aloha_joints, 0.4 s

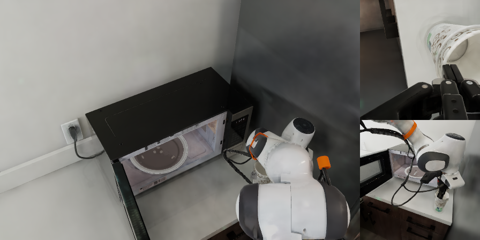R joints 0 20 -34 -118 29 143 34, 534 -324 150, 19 1 -98, 98 3 19, 3. Camera -77 287 1253, 66 -25 -71, -35 -94 0
[0.001, 0.356, -0.590, -2.068, 0.499, 2.490, 0.600, 0.04]

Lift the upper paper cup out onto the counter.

[0.077, 0.192, -0.688, -1.968, 0.286, 2.255, 0.773, 0.04]
